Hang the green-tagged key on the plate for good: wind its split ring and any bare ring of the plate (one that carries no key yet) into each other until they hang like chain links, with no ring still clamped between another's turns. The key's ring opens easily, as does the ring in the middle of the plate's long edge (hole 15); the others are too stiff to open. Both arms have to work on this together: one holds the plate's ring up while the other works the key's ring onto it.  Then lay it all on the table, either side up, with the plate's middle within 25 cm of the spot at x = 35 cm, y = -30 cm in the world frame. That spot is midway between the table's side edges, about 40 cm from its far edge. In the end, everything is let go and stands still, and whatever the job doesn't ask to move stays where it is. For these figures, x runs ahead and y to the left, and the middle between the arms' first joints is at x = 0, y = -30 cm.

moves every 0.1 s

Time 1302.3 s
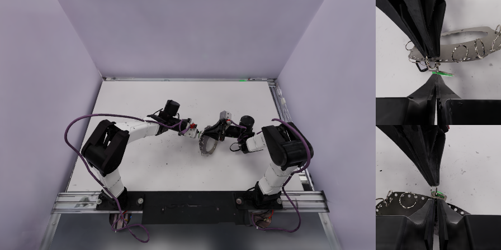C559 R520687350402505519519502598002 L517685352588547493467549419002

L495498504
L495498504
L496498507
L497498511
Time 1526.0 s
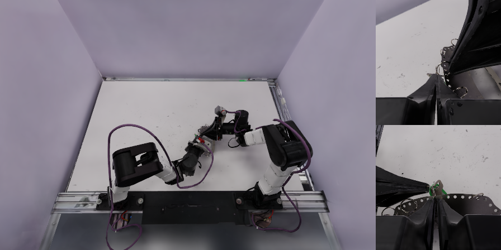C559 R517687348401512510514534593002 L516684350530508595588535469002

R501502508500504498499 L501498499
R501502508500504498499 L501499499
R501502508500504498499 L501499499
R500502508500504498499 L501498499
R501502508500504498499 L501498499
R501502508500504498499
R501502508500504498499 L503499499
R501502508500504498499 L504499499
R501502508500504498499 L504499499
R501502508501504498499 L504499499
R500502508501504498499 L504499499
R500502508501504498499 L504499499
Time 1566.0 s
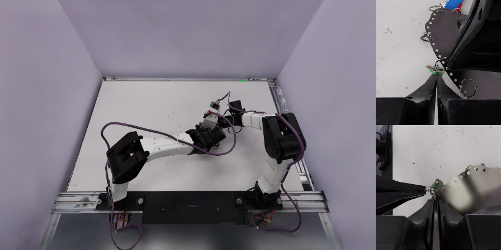C559 R519689351404528496517566574002 L518689353505568573593524471003

R499498499 L499495500506501502497
R499498499 L499495500504500502497
R499498499 L499494500503500501497
R499498498 L499494499
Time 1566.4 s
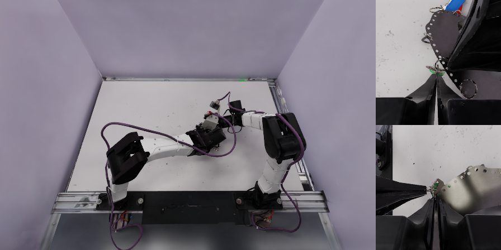C559 R519689351404528496516565574002 L518688354505566575592526471003

R500499498 L499495499
R500499498 L499496499
L499497499
L500497500
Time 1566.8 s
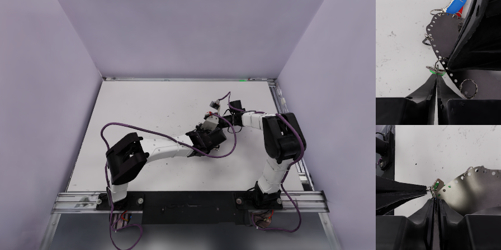C559 R518688351404527495515566574002 L517688353504565576592527472003

hold
hold
hold
L500499500506501499497
L500499499512502497497
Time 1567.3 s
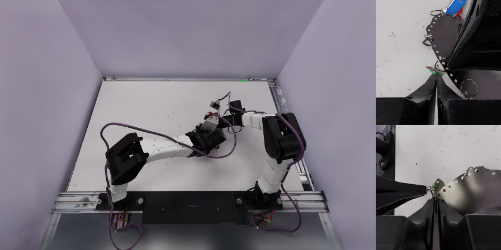C559 R518688351404526495514566574002 L517687353505563577592527472003

L500499499517503496497
L500499500520504496497
R501503501 L501500501515503498497
R501503501 L501499502509502500497
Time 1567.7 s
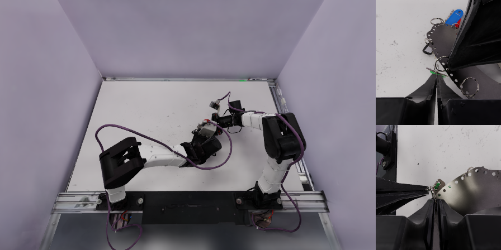C559 R518688350404526494513566574002 L517687352511550586592527473003

R501503501 L502499503504501501497
R500503501 L502499502
R500503501 L501500502
R500503501 L501501502
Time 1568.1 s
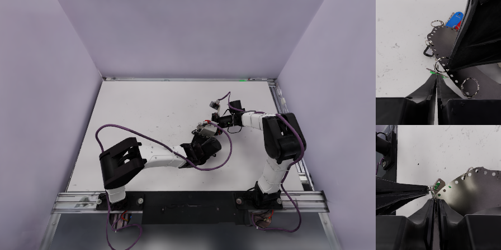C559 R518688350404526494513566574002 L517687352511548587592528473003

R501503501 L501501501
R501503501 L501501501
R501503501 L501501501
R500503501 L501502500
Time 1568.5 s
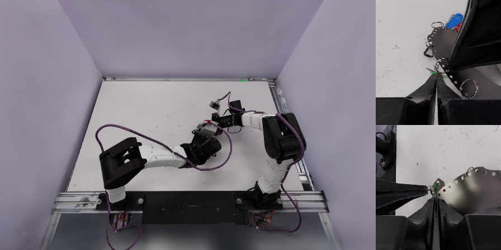C559 R518688350404526495514566574002 L517686353511547587592528473003

R500502500 L500503500
L500503500
L499504499
L499504499
L499504499
L499504499505501500497
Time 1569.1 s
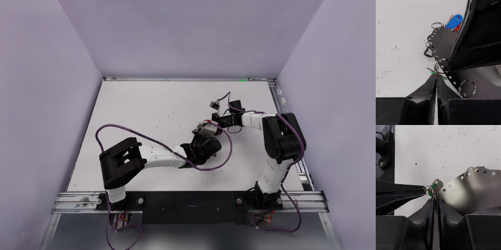C559 R518688350404527495515566574002 L518686353512546588592527473003

L499504499511502498497
L499504499516504497497
L501500501520504496497
L502496503516503497497
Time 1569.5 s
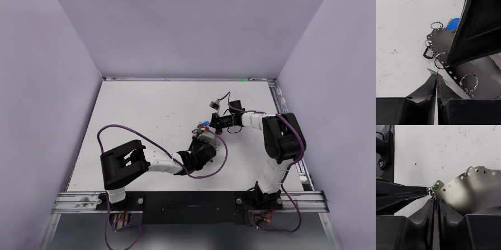C559 R518689351404527495515565574002 L517688351516534592592528473003

L502495504510501498497
L502495504505500499497
L501496502
hold
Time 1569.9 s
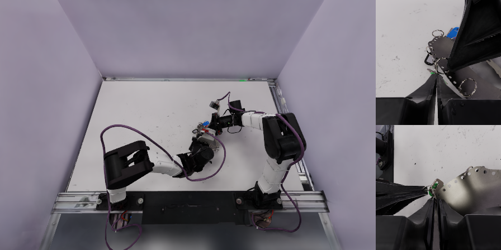C559 R518689351404528496515565574002 L517686352517528595593528475003

hold
L500502500
L500503500
L499503500
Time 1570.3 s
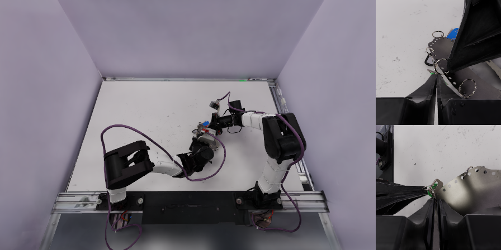C559 R518689351404528496515565574002 L517686352517527595593529475003

L499502500
hold
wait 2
L500501500506502499497
L500501500512503497497
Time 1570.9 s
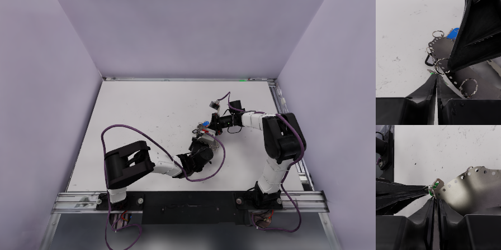C559 R518689350404527495515565574002 L517687352518526595592529475003

L500501500517504496497
L502496501520504495497
L502493502515503496497
L502492501510502498497
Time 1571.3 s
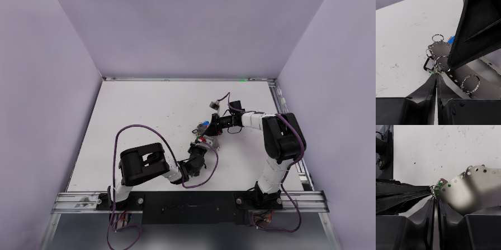C559 R518689350404528496515565574002 L517688351521510597593530477003

R500498500 L502492501505502499497
L502492500503502499497
L502495500
L502497500
